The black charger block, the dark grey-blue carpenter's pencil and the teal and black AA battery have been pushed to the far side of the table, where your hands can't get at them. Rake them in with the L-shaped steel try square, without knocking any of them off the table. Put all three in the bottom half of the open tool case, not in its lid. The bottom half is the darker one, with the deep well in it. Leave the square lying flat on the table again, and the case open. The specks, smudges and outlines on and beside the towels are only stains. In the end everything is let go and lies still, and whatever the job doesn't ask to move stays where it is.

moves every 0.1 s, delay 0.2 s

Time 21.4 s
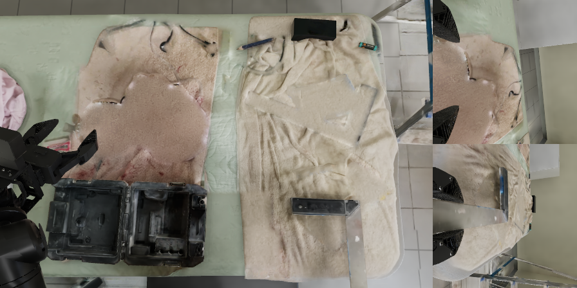C580 R579701195505531595600500495041e582612126 L413679299524560576596498471092e425637171

R500489535502500501490e512491500
R501489535e509494501
R502491535
R503491537
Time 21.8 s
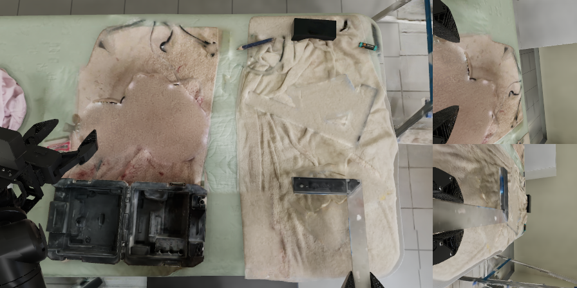C580 R579698209505531595600500495041e588608127 L413679299524560576596498471092e425637171

R502493537
R501493539502500500490
R501494539e503506509
R501495539
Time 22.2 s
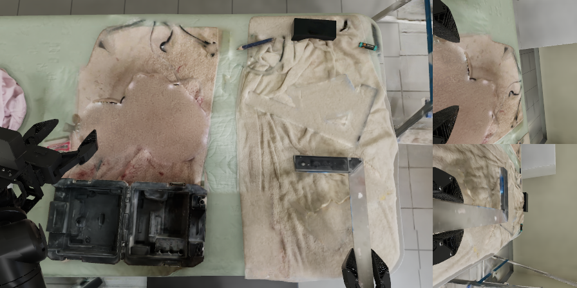C580 R581696223505531595600500494041e592608130 L413679299524560576596498471092e425637171

R502496539
R501496540
R501496540
R500496540
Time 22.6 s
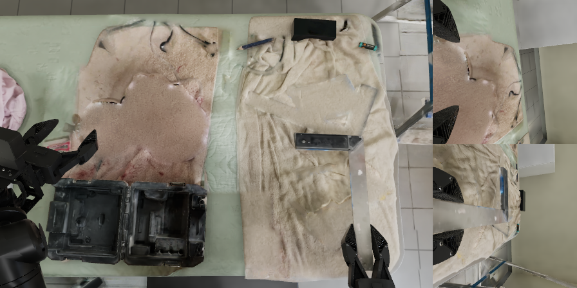C580 R582696237506531595600500494041e594610134 L413679299524560576596498471092e425637171

R500496540
R500496540502500500490e496512513
R501496540e494513513
R502496539
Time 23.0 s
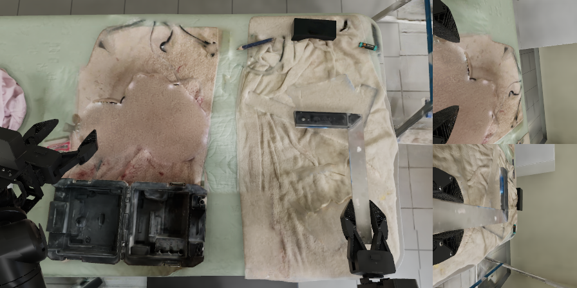C580 R582696252505530595600500494041e595614140 L413679299524560576596498471092e425637171

R502495540
R500496540501501500490
R501497540
R501497539
